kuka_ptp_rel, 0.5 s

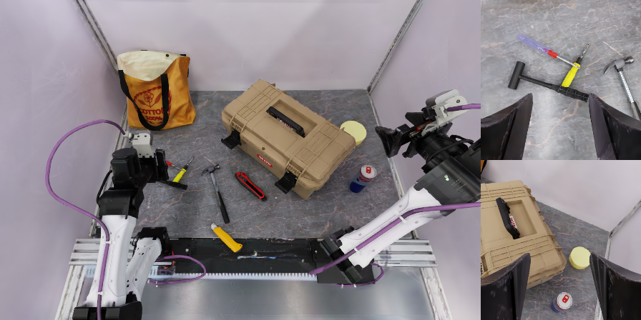R joints -59 57 98 -70 -76 -42, 208 -326 459, 93 36 -11, 37 -90 22, 69. L joints 2 36 44 -41 1 1, 229 309 212, 84 1 -55, 1 -100 0, 61. Camera -166 9 954, 49 3 -87, 1 -100 -3

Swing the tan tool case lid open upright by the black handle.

R: PTP_REL {A1 42.10, A2 17.23, A3 35.94, A4 -5.58, A5 37.53, A6 12.90}
R: GRIP(62.0)
L: GRIP(59.9)
